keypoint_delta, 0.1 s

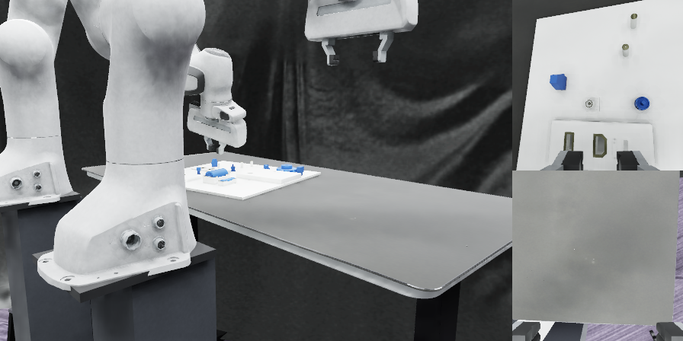R 172 -64 750, 0 100 0, 70 0 -71, 78. L -122 156 1243, -6 96 29, 80 22 -56, 22. Camera 235, 0 18 98, 100 0 0

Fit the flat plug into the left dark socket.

R500500500 L506503535483504494477496499
